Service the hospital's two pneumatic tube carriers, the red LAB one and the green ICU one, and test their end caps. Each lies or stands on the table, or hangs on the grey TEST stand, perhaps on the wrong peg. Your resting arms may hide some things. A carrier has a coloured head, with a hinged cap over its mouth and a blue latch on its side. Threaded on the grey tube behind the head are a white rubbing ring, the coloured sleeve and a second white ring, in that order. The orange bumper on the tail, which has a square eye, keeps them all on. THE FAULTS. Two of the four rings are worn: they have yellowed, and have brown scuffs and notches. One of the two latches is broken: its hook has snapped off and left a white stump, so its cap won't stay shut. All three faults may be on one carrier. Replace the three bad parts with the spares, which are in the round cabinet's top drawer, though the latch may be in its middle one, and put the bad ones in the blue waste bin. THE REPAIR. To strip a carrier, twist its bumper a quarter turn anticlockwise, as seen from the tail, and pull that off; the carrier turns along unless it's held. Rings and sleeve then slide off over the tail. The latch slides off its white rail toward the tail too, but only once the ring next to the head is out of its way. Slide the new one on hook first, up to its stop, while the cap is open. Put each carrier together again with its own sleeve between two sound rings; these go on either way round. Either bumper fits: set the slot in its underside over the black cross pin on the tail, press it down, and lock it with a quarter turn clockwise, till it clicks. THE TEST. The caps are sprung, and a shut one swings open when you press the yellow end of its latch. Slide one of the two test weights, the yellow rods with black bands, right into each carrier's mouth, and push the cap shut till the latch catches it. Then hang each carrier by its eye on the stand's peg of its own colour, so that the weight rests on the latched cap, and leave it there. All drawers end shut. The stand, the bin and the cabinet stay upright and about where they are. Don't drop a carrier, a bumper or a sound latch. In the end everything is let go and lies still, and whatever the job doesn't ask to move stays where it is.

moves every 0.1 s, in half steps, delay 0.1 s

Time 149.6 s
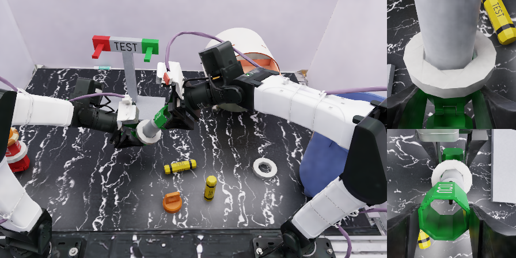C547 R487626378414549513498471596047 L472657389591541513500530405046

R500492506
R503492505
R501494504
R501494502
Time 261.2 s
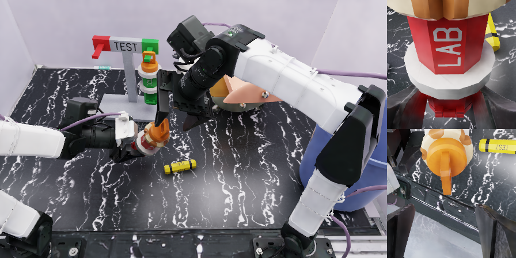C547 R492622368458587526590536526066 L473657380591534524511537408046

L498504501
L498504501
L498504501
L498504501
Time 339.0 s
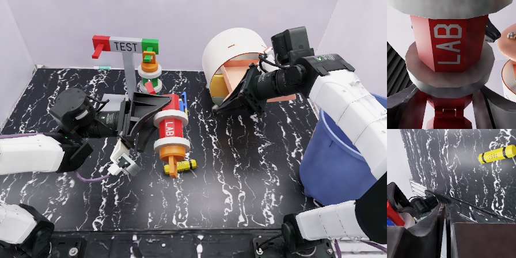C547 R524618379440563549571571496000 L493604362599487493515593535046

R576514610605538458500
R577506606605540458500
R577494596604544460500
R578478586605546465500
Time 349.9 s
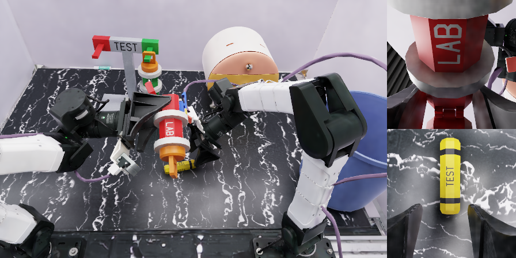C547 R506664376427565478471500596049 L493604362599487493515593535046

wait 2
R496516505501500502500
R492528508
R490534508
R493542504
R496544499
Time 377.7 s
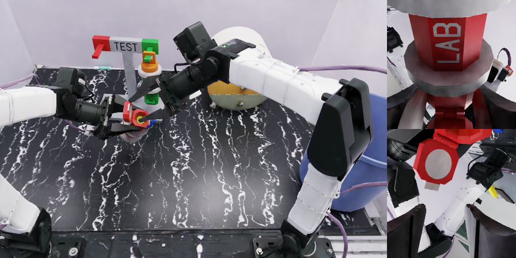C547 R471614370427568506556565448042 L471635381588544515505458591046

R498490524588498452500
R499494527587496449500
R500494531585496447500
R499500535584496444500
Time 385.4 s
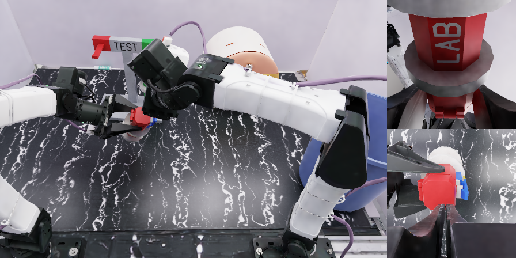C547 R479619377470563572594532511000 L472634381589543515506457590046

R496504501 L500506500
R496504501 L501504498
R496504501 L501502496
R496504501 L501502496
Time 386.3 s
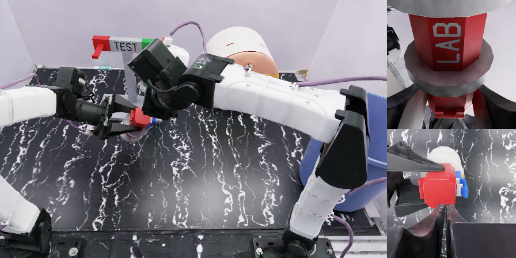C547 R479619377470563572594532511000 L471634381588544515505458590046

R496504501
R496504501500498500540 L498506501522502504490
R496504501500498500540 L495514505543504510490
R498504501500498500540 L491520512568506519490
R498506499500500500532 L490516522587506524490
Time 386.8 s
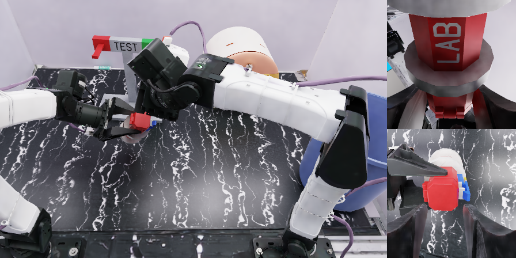C547 R479618377470562572594533511041 L471638379587546517509450586046

R500506500498500499528 L487512532600504528490
R501508498499500498516 L484514537606504531490
R502508499 L480516544608500536490
R502508499 L477514554609498540490
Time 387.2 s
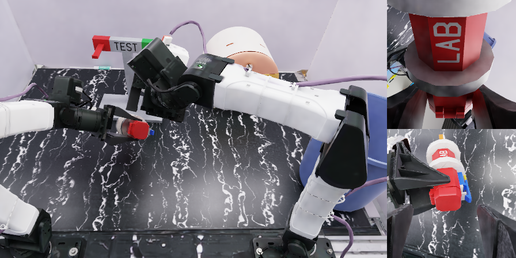C547 R478618377469562572594533511070 L469643380582547532520423561046

R502508499 L473510561610496545490
R502506499 L469506568611492547490
R502506499 L465502573610490551490
R502506499 L460498576610486553490
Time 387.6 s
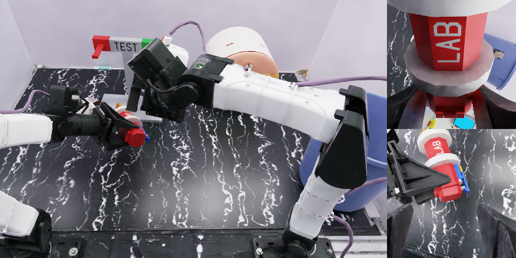C547 R478618377470562572594533511070 L465651384573546550538411526046

R479504523506484508500 L454488583608482559490
R456502548514468518500 L449480588608478561490
R434494573530452525500 L442470592607474565490
R426474596545444533500 L434462596606470566490
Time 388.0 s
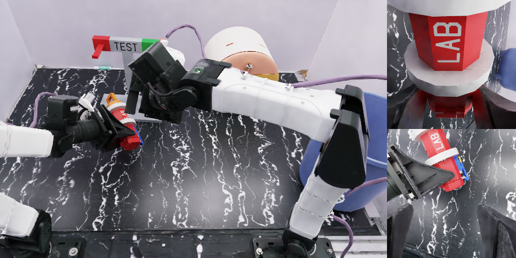C547 R475623381461560570591535520070 L459658389560543568561421496046

R421450599560438537500 L427452598601466569490
R419436592571436536500 L421448599597462570490
R430428582580440532500 L415440599593456571490
R440420575587446530500 L408434595588452572490
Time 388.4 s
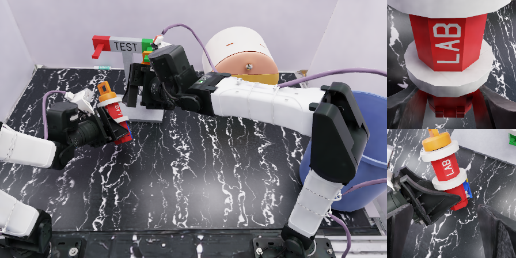C547 R467623395437538568577538551070 L450660397541533585584450479046

R455416564592452527500 L407422589584448571490
R467412559595458526500 L408408585581448568490
R479416546589466522500 L418402573572450555490
R488418536584474519500 L427400563564454545490
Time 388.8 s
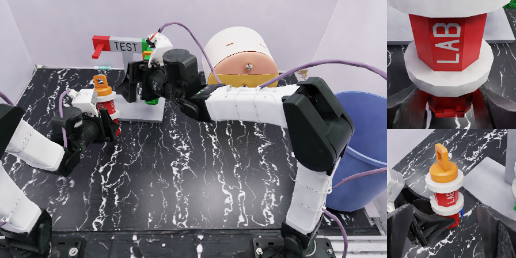C547 R462619405422509562562522575070 L441661406520522595598487482046

R494426521569480515500 L444404561555464527490
R498434514558486514500 L462410562546472513490
R504448507541490511500 L474414555539478502490
R507462504529494508500 L480410549538482496490
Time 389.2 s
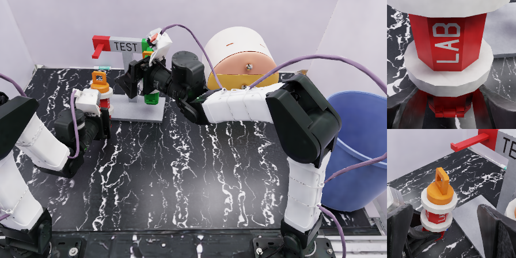C547 R460613408417490555555505583070 L437660410511517598599503488046

R510474503517496505500 L481408540537482494490
R509480505514498504500 L482414535535484493490
R509486505510500503500 L482418535533484493490
R509488507508500502500 L482418535533484493490
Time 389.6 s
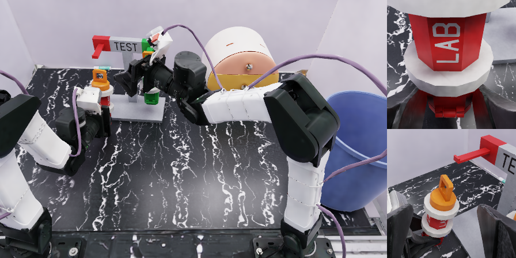C547 R460611408416486553553502584070 L437659411510515598599504489046

R509490507506500502500 L483422531533486493490
R505492504 L488436522527488493490
R502496501 L491456510520492495490
L495470505514496495490
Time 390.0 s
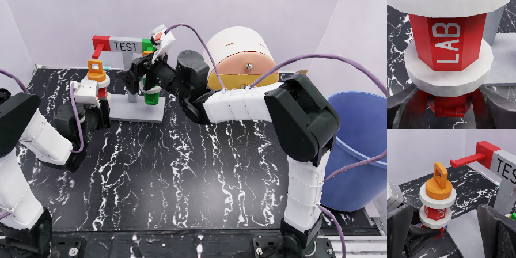C547 R461610409417484553554500584070 L435652415504504600600503495046

L497480503509498496490
L502488501
L504498499
L504502499
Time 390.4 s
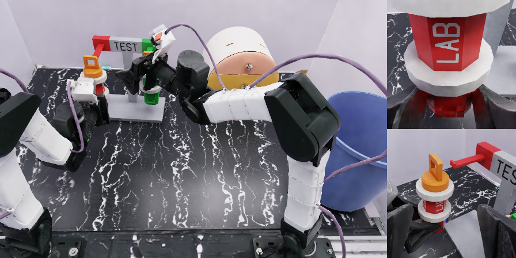C547 R461610409417484553554500584070 L434649415503499600600502497046

L502506499
L502506499
L502506499
L502506499
L502504499
L501504498
L501504498
L500504500
L500506506
L501508513
L500508515
L502506517
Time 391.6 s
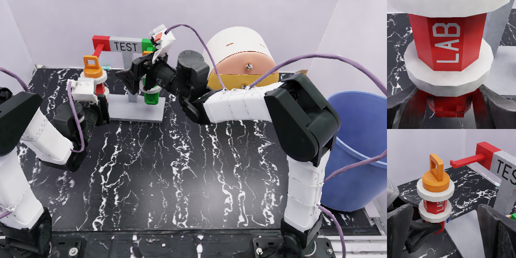C547 R461610409417484553554500584070 L434650416503501600600502497046

L503502518
L503500518
L503500519
L501500519
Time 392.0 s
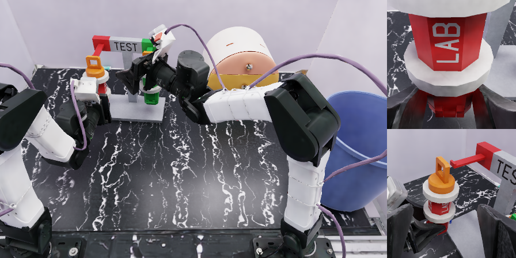C547 R461610409417484553554500584070 L435651418503501600600502497046

L502496517
L501494511
L500492506
L501490504
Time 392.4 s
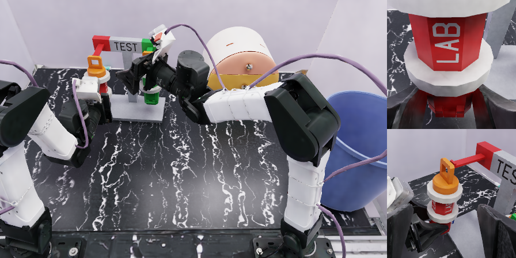C547 R461610409417484553554500584070 L435652419503502600600502497046

L501490504
L501490504
L501490504
L499492504
L499494502
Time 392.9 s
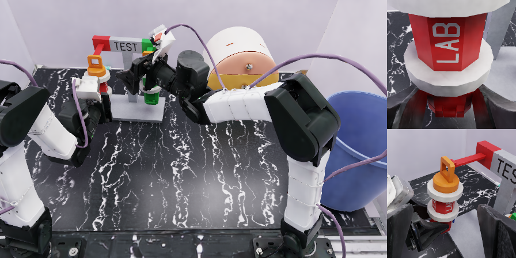C547 R461610409417484553554500584070 L435651420503501600600502497046

L500496500
hold
hold
hold
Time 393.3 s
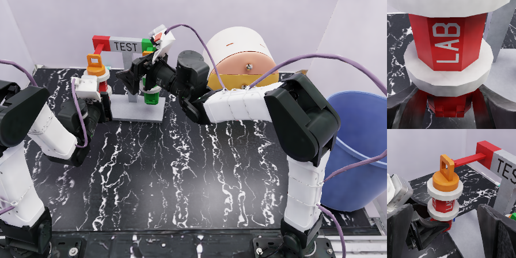C547 R461610409417484553554500584070 L435651420503500600600502497046

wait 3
L499502504
L500500508
L499500512
L498498514
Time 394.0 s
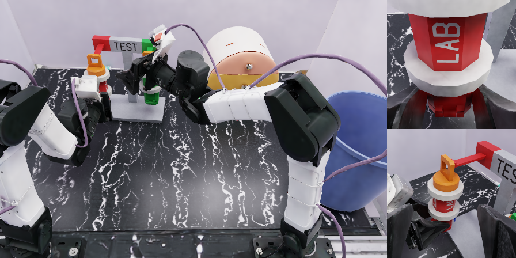C547 R461610409417484553554500584070 L435651421503500600600502497046

L498500514
L499504512
L499504512
L501506513
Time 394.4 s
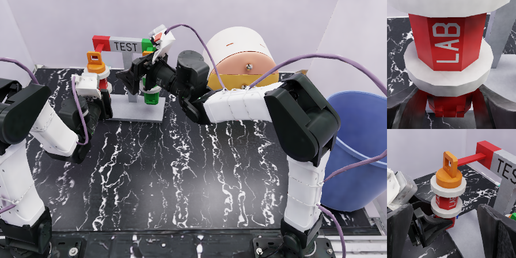C547 R461610409417484553554500584070 L435650423503499600600501497046

L499506510
L498508506
L499510502
L500510500
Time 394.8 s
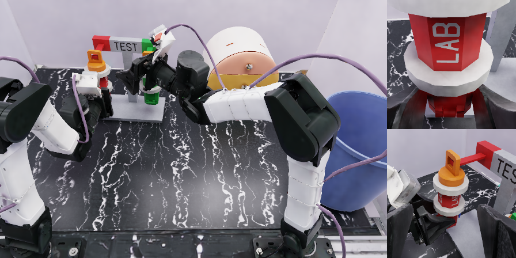C547 R461610409417484553554500584070 L435650424503498600600501497046

L500510500
L500510500
L500510500
L500508500
L500506500
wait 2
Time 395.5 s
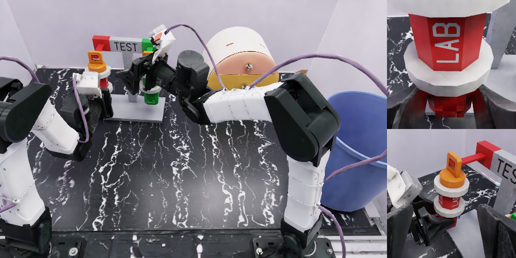C547 R461610409417484553554500584070 L435651424503501600600502497046

hold
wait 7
L498496506
L499496512
L499496518
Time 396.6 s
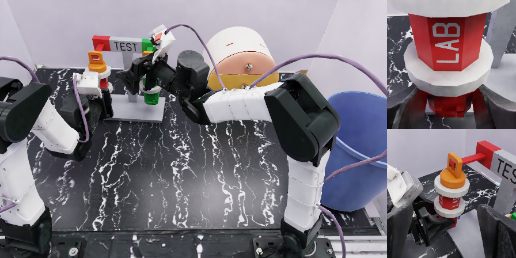C547 R461610409417484553554500584070 L435650425503500600600502497046

L498502522
L500512523499502502490
L501512525
L503514519
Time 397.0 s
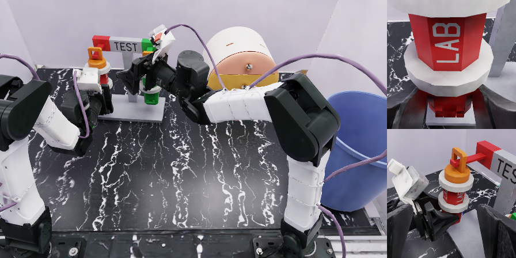C547 R461610409417484553554500584070 L434650428503499600600502497046

L504512516502502501490
L503512513
L501508511
L501506511506500500490
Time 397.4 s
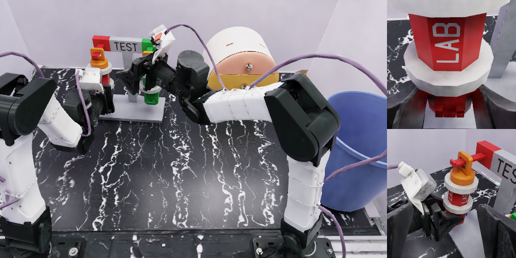C547 R461610409417484553554500584070 L435652431504500600600502496046

L499506510508500500490
L500506508508500500490
L499504504
L500504500
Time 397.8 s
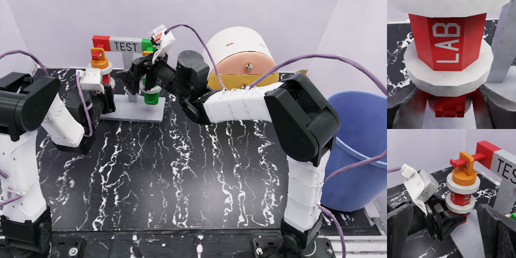C547 R461610409417484553554500584070 L435652432504497600600501496046

L499504498
L499504498
L499506498
L499504498
L499504498
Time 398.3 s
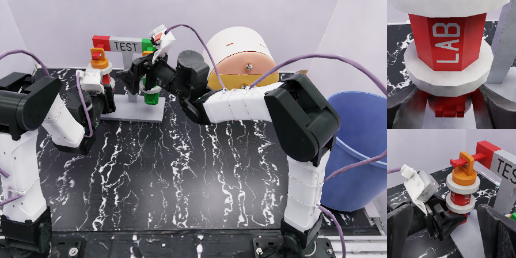C547 R461610409417484553554500584070 L435653432504496600600501496046

L499504498
L499504498
L499504498
L499504498
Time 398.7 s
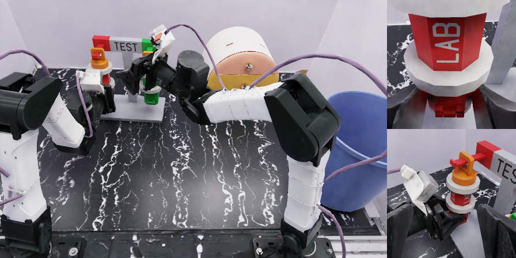C547 R461610409417484553554500584070 L435652432504496600600501496046

L499504498
L501504498498500501531
L501504496498500501531
L501504498498500501530
L501520496491500502500
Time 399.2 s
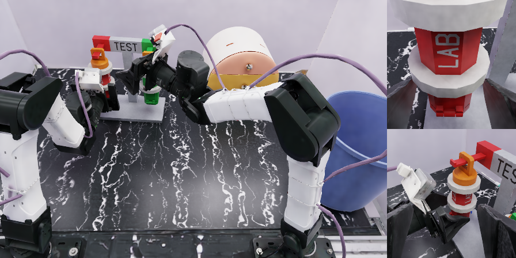C547 R461610409417484553554500584070 L435649433504490599600501496076

L501530496487500503500
L501532496485500502500
L501532496485500502500
R517502490 L502530494487500503500
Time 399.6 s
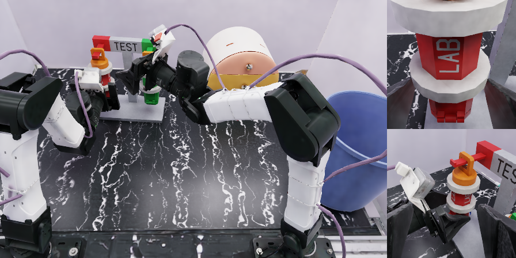C547 R461610409417484553554500584070 L435650433504492600600501496076

R532506480 L500524494489500501500
R548508470 L500518492
R555490467505500504500 L498512491
R558478470509500507500 L497510472
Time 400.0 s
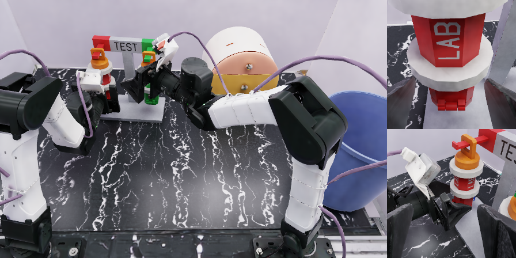C547 R466616405416489553553501585070 L435653432504496600600502496076

R557476472508500508500 L495512457
R550480476508500508500 L495512434498498499500
R538484481507500506500 L496494432502498499500
R526484488507500506500 L499482444507498498500
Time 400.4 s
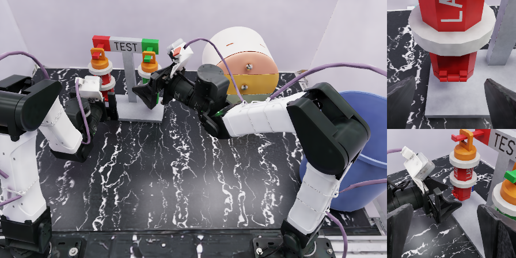C547 R473615400416487553554500584070 L434658424504502600600503496076

R516484494505500505500 L500470454509498498500
R511484499505500505500 L500470463507498498500
R508486502505500505500 L500474463
R508486502505500505500 L501478467
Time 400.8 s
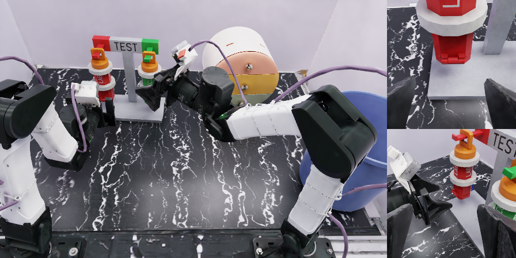C547 R474614399416486553554500584070 L434654419504499600600502496076

R506486502 L500490471
R508488502 L499502473
R506490502 L499504475
R504492501 L501504475
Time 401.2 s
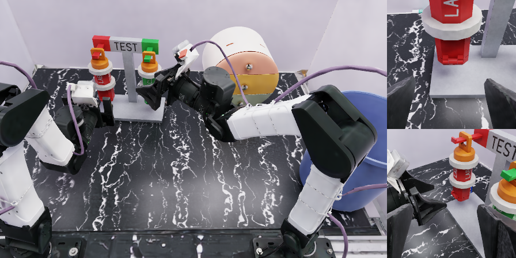C547 R475613400417485553554499584070 L434651415504498600600502496076

R501494498 L501500475
R501496498 L501504480
L500506485
L499510489
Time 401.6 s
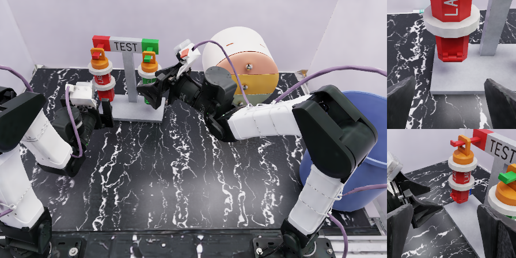C547 R475612400417483553554499584070 L434650413504497600600502496076

L501512490
L501510490
L501510490
L500508492
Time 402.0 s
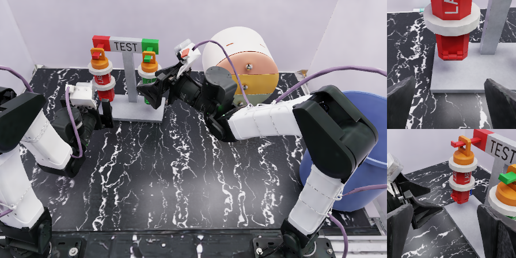C547 R475612400417483553554499584070 L434651413504499600600502496076

L499502496
hold
hold
hold
